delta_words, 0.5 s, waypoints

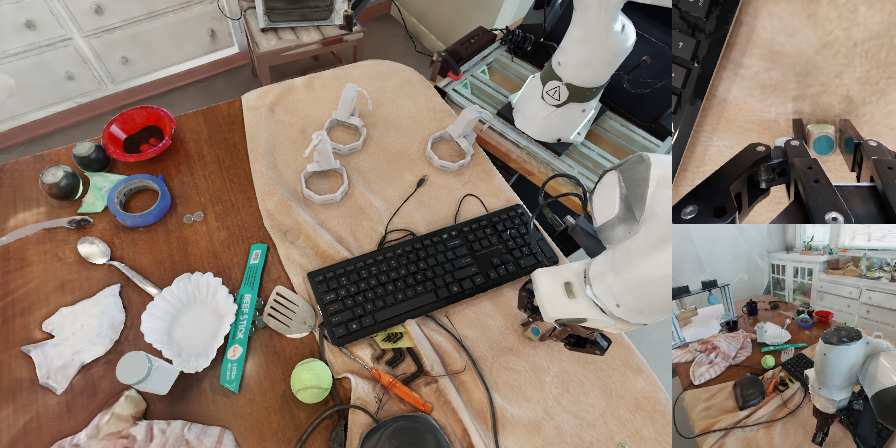R 340 610 132, 1 100 0, 70 -1 -71, 29. Camera 638, 1 88 47, 100 -1 0

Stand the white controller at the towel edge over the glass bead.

R left 1 up 57 away 17 tipaway 1 tipleft 1 open 15
